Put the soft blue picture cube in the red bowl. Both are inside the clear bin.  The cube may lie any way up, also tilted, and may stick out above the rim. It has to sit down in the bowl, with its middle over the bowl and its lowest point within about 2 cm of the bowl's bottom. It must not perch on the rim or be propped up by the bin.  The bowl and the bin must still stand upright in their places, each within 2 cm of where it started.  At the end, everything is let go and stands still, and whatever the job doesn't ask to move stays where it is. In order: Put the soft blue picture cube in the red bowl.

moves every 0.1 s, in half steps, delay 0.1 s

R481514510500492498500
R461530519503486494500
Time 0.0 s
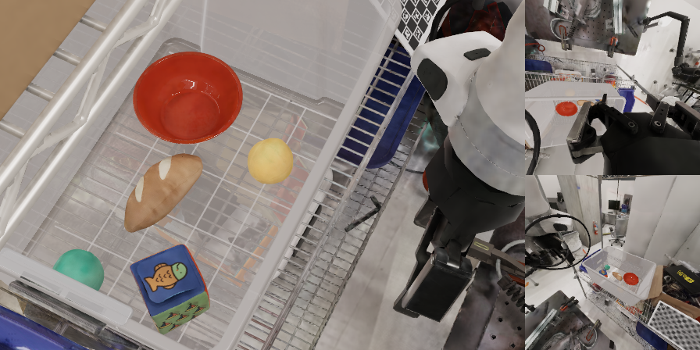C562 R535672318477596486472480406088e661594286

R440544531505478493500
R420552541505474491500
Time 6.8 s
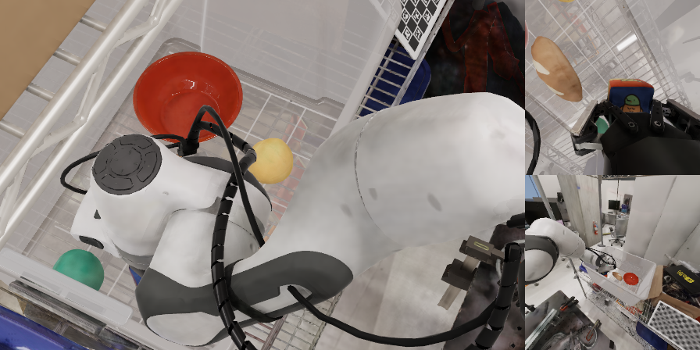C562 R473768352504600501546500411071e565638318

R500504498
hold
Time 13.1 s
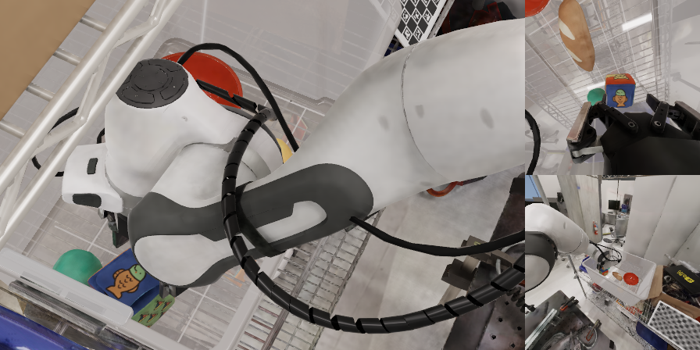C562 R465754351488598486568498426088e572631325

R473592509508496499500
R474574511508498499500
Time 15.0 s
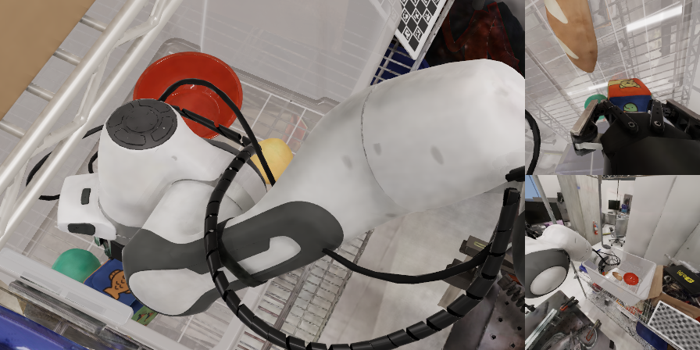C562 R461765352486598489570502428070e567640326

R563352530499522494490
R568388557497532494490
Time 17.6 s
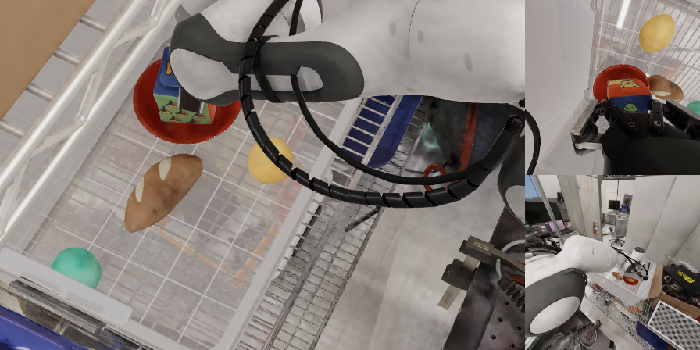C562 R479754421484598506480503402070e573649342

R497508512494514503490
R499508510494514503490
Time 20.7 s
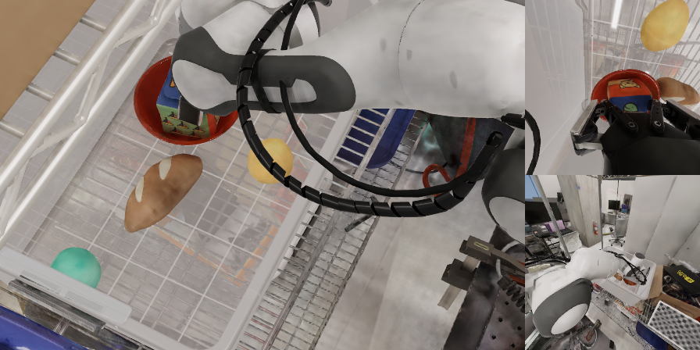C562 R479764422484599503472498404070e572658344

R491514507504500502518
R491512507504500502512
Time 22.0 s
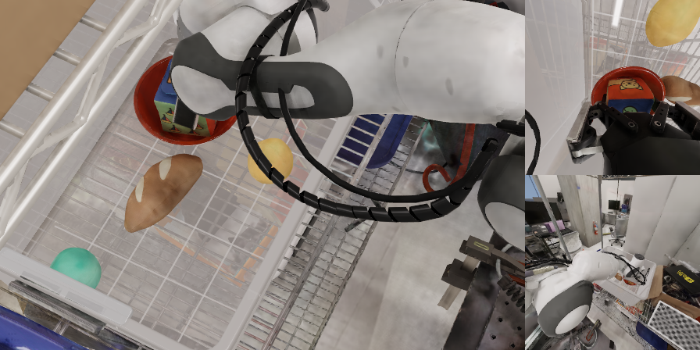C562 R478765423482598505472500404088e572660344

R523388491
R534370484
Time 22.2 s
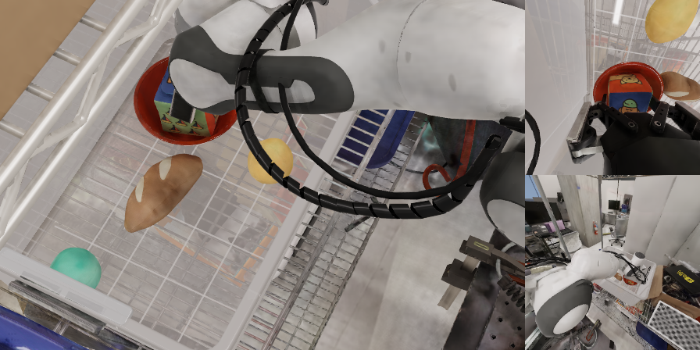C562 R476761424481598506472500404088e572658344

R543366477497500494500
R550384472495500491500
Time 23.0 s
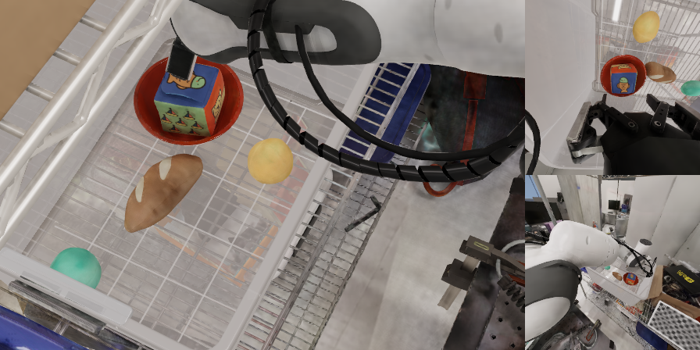C562 R478738424478597506471500404088e576641342

R533494480497498490500
R528492483497498492500
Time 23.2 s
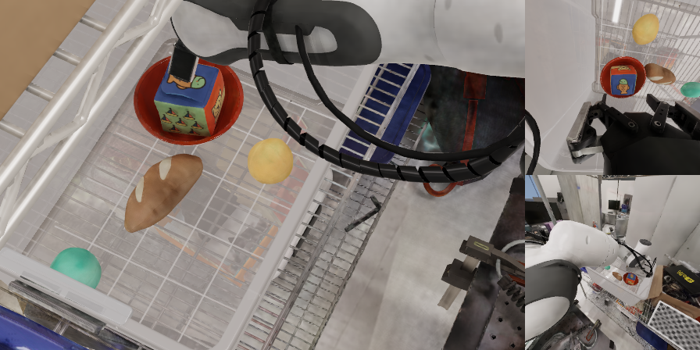C562 R479738424480598506471500404088e576641341

R522494487499498494500
R515498492
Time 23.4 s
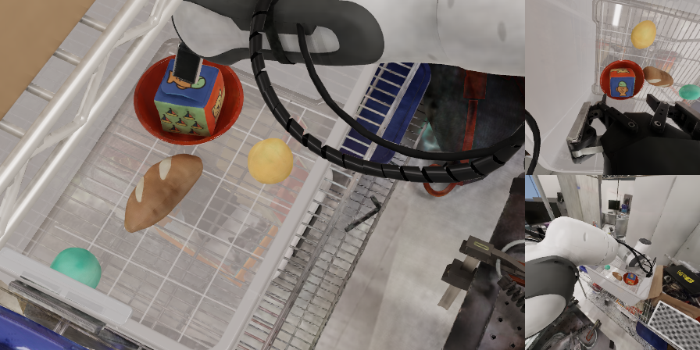C562 R481737423482598505471500404088e576639341

R509502495
R502504498
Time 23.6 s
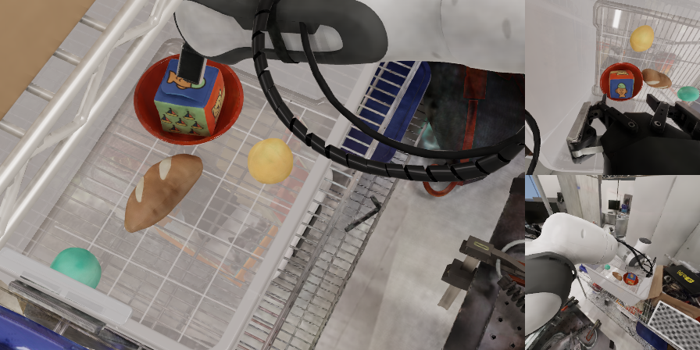C562 R482737422483598505471500404088e577638340

R498504502
R496502503
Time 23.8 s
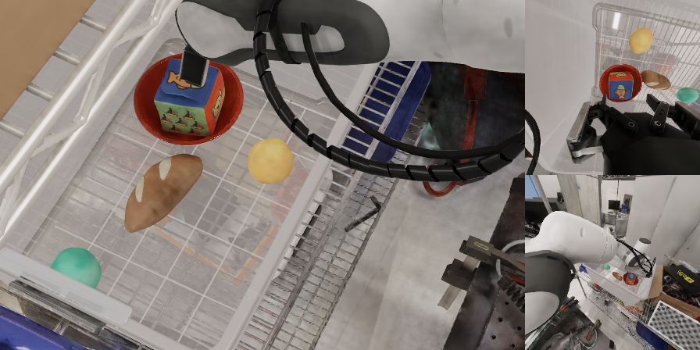C562 R483737421483599505471500404088e577637340

R493502505
R493502505
R493502505
R493502505
R493502505
R493502505
R493502505
R493502505
R493502505
R495502505
R496502503
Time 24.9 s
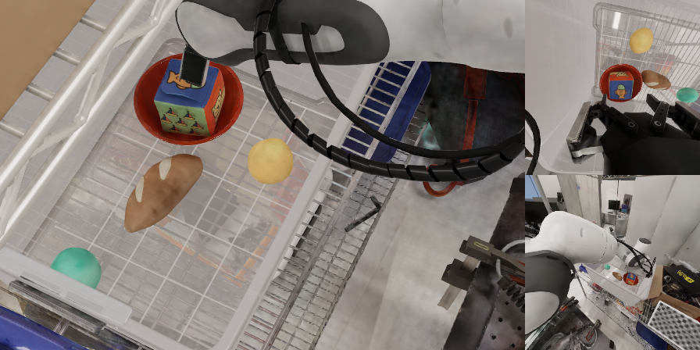C562 R483737421483598505472500404088e577637340

R496504503
R498504502
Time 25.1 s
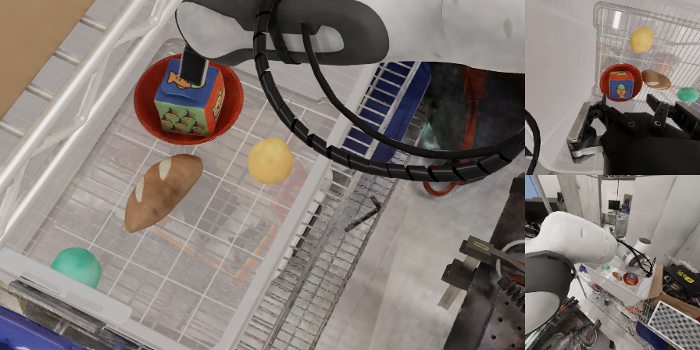C562 R482737422483598505472500404088e577637340

hold
hold
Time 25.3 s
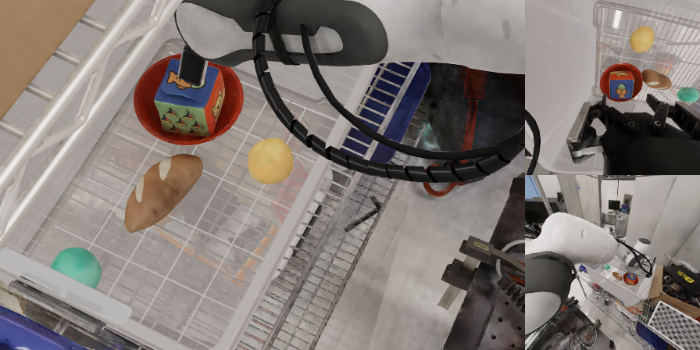C562 R482737422483598505472500404088e577638340

hold
hold
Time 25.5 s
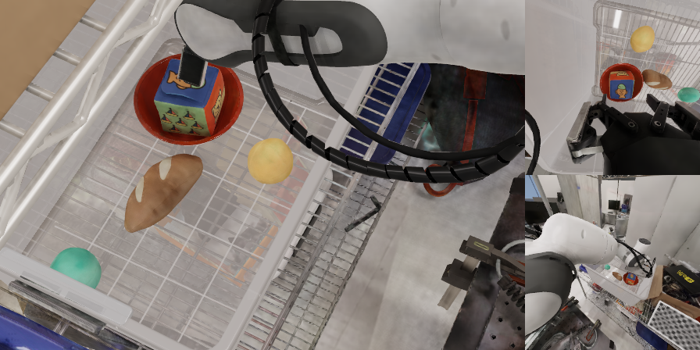C562 R482738422483598505472500404088e577638340

done
